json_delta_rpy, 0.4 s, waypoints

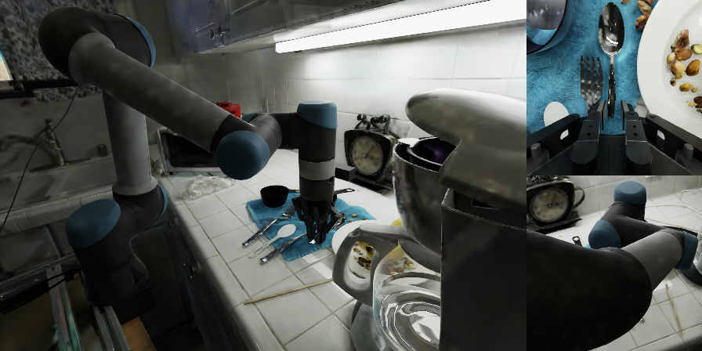R 431 -302 26, -1 1 -100, 14 -99 -1, 19. Camera 68 -681 402, 48 79 -39, 83 -55 -8

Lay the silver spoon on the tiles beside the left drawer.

{"arm": {"position": {"x": -0.1, "y": 0.1, "z": -2.3}, "grip": 0.21}}
